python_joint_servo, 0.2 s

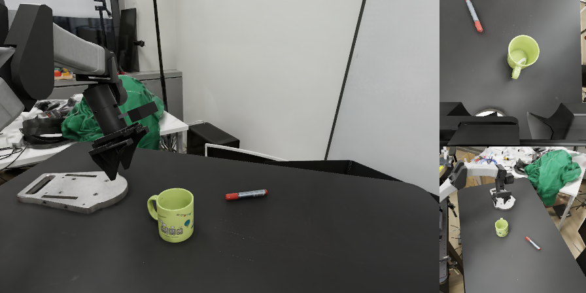R joints 10 153 134 -81 23 98, 468 56 131, -8 -42 -91, -99 -5 11, 62. Camera -21 -287 464, 89 17 -43, 20 -98 4
arm.servo_j([0.176, 2.669, 2.341, -1.413, 0.408, 1.710])
arm.gripper.move(0.062)

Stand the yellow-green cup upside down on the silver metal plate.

arm.servo_j([0.164, 2.696, 2.362, -1.477, 0.481, 1.870])
arm.gripper.move(0.061)
